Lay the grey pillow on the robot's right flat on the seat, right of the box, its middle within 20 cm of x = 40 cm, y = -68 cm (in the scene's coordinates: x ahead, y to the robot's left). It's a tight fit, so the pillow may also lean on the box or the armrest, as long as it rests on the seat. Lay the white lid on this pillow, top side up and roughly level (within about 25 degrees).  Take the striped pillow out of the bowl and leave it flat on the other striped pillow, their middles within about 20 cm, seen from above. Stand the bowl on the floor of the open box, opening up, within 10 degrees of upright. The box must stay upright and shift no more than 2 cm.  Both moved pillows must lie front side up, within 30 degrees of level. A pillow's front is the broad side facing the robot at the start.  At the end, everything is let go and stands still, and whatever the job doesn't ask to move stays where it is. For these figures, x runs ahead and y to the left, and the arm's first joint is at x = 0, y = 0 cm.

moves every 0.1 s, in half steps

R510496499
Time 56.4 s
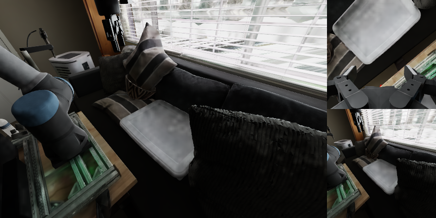C538 R452535391503600501504501400085

R536488500498502500500
R576476497498506500500
R628466492496510500500
R683458483494514500500
R738456467492518500500
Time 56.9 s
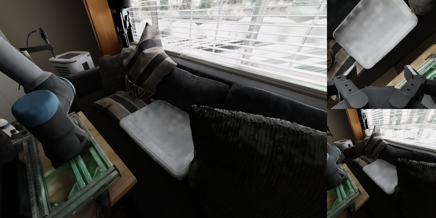C538 R465531390503600500500500400085

R701466470494516500500
R736474453494518502500
R768488431492520502500
R721496438494516502500
R759512412492518502500
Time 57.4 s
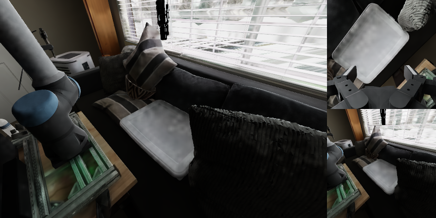C538 R501527384502600496491497401085

R692516428494514502500
R732534399494518502500
R764556365492520504500
R719552382494518504500
R743576351492520504500
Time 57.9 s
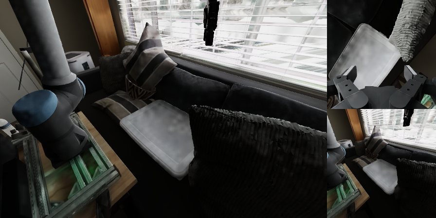C538 R536531369500600493482493402085

R675564383494514502500
R695586354494516504500
R704608325494518504500
R663592354494514504500
R664610334494516504500
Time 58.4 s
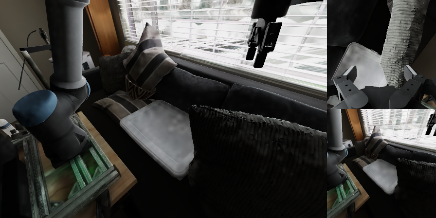C538 R565543347498599490473490404085

R652620328494516504500
R614598363496512504500
R604600363496512504500
R585592379496510504500
R566576400498508502500
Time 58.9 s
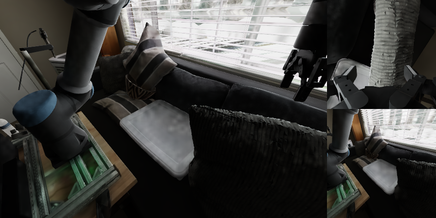C538 R583557326496599488467487406085

R544556429498506502500
R525538456
R512524475
R505514488
R502510492
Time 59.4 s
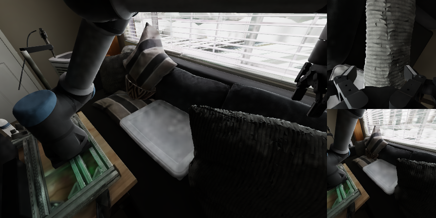C538 R588562320495599488465487407085

R502508496
R500504498
hold
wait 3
R500510500
R500522500500502500500
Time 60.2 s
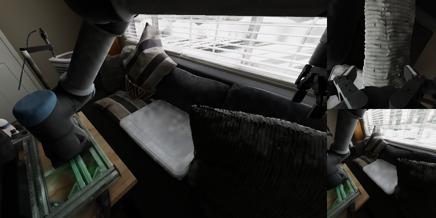C538 R588563319495599488465487407085

R502534498500504500500
R502544498
R502550498500506500500
R502546498500506500500
R502548496500506500500
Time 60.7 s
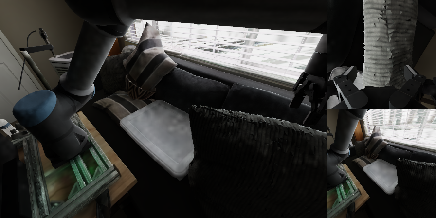C538 R588568319495599488464487408085

R502548496
R500550496
R500552496502504500500
R500554496
R500548496
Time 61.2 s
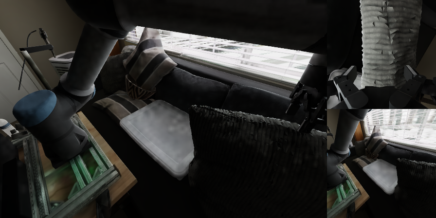C538 R588576318495599488462487409085

R500550496
R498550496
R496552494
R496552494
R496554494
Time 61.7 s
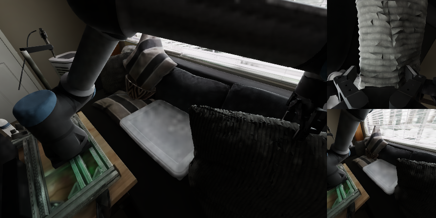C538 R588582317495599488461487409085

R496548494
R496536496
R496524498
R498516500500500502460
R498510500500500502460
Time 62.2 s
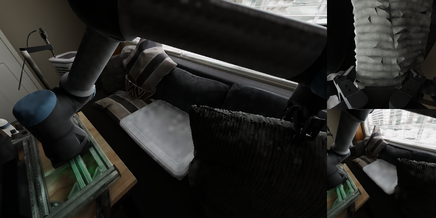C538 R588587317494599488461487409085

R498508500500500502460
R500504500
R500500500500500500460
R500498500500500500460
R500496500500500500460
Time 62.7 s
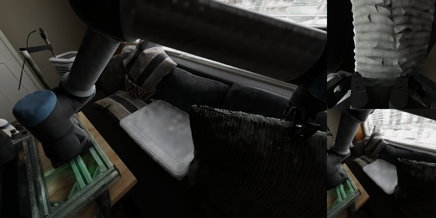C538 R587588317494599488461487409041

R500496500500500500460
R500496500500500500464
R502496502500500498475
R502496502500500498479
R502496502500500498479
R502496502500500498480
R502496502
R502496504
R502496504
R502496504
R502486498
R503476492
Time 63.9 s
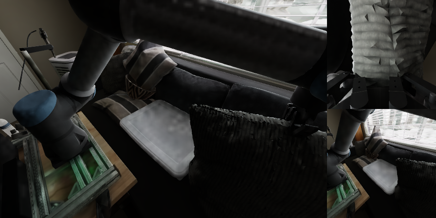C538 R587588316494599488461486409020

R505464488
R507456482
R509448479
R509448481
R509444481500500498482
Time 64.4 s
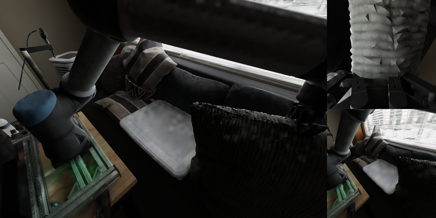C538 R588584314493599488461486409016

R509442479500500498484
R509440479500500498485
R509438477500500496485
R509438477500500496485
R509442479
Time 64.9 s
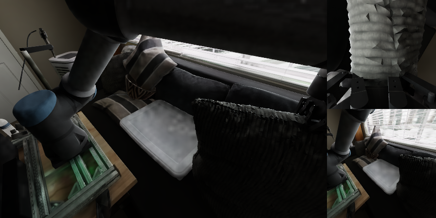C538 R588578311492599489461487409015

R507450484
R505460490
R504468494
R504472496
R504474498
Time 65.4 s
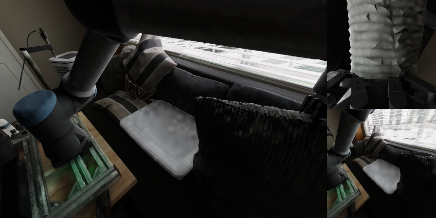C538 R589576310492599489461487409015

R504474498
R504476498
R504482498
R502488498
R502496500
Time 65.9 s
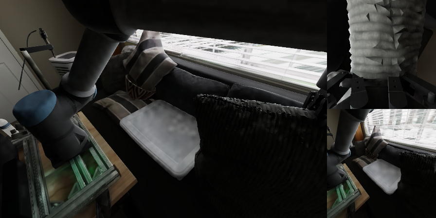C538 R589573309494599488461487409015

R500500500
hold
R500504500
R500506500
R500506500
R500506500
R500506500
R500506500
R498506500
R496494500
R494482498500496502490
R492470497
R490458497500494502490
R490448495498492500490
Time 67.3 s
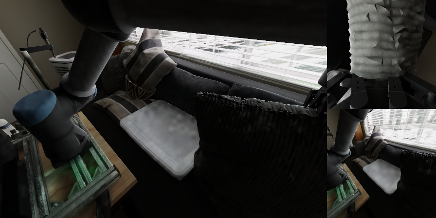C538 R589571309494599488462487408015

R488444495498492500490
R488440495498492500490
R490442495498492500490
R488442495498492500490
R488442495500492498490
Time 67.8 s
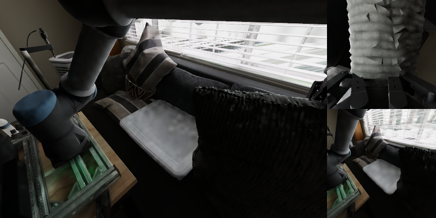C538 R587564308494599488466486407015

R488442495500492498490
R486440495500492498490
R486440495500492498490
R486440495500492500490
R486440497498492500490
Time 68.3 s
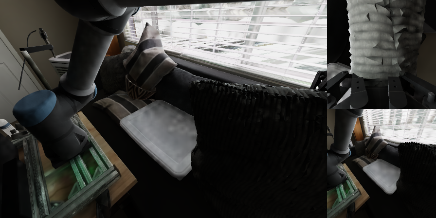C538 R585557308494599487470486406015

R488442497498492500490
R482444495496488500490
R478446495494486500490
R472448494494482500490
R468450494492480500490
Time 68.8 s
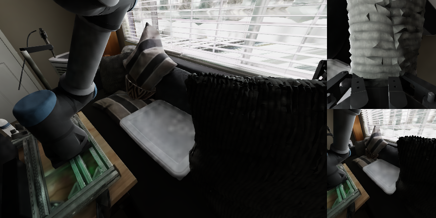C538 R583551307495599486475485404015

R466454494492480500490
R470462496492482500490
R466470496488482501490
R462476496484480501490
R458482499480478501490
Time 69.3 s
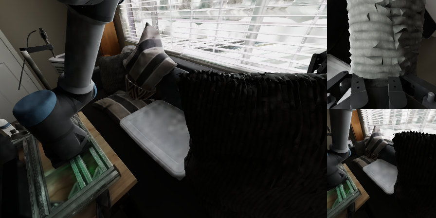C538 R578546306496598480486479403015

R456484499478478501490
R454486501476478499490
R452488501474478500490
R450488503472476500490
R458490503474480500490
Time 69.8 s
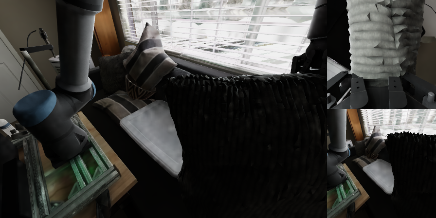C538 R571545305499595468497468405015

R458490505472478500490
R458490505468476500490
R460490504470476500490
R460490506464472498490
R463490510460468496490
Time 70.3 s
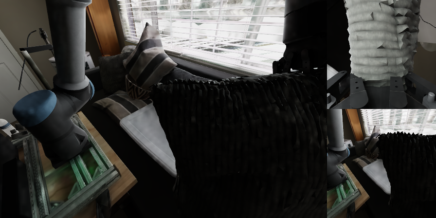C538 R566544305503589455506455411015

R465496512458462495490
R469502516455458493490
R473512516459456492490
R475520516463458492487
R479524513467462492487
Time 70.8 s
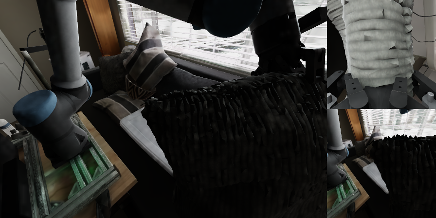C538 R562546307518577438523436427012

R481530513473466492488
R485532513475468492490
R485536511477470491490
R489532511479474491490
R489534509481474491490
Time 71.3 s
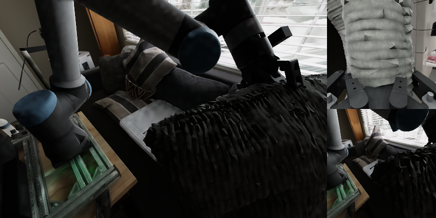C538 R560551309532568434531426440011

R491538509481476489490
R493542508481476489490
R493546508481476489490
R494548506481476487490
R494550506481476487490
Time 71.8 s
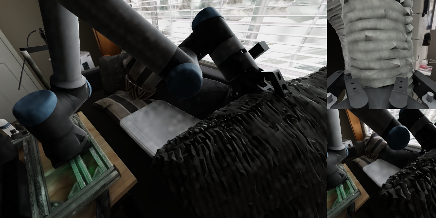C538 R559557309544559432533419451011

R496550506481476485490
R496550506481478485490
R498550504481478485490
R498550504481478483490
R500550504481478483491
